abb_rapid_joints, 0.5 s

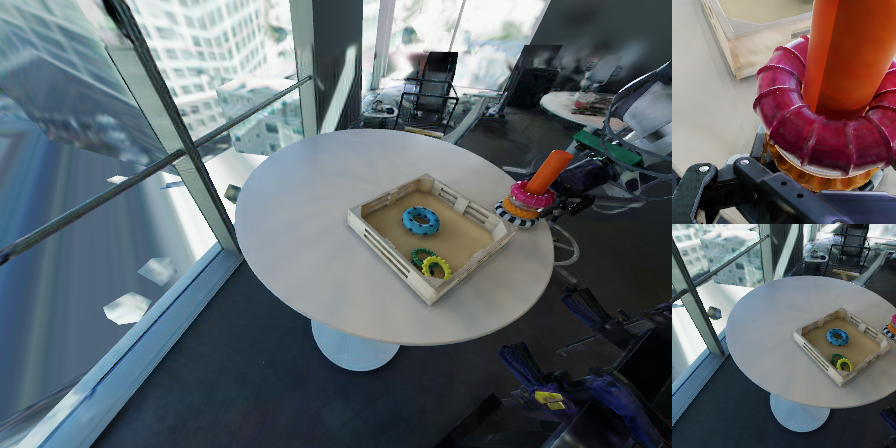R joints -37 49 -5 -102 57 109 28, 508 -216 42, 27 77 -58, 94 -33 0, 88. Camera 344 473 449, 61 -34 -72, -48 -88 1
MoveAbsJ [-37.3,49.1,-4.7,-101.8,57.0,108.8,28.2], vmax, fine, tool0;
g_MoveTo 87.6;

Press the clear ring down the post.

MoveAbsJ [-40.3,48.6,-7.3,-97.3,53.2,102.5,29.7], vmax, fine, tool0;
